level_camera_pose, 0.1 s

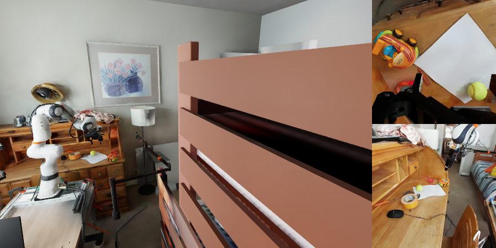R -986 789 1948, -3 98 20, -99 0 -13, 89. Camera 1016, 0 28 96, 100 0 0
R254697737497598520401500487089

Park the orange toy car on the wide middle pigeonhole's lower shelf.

R256697740497598521401500486089
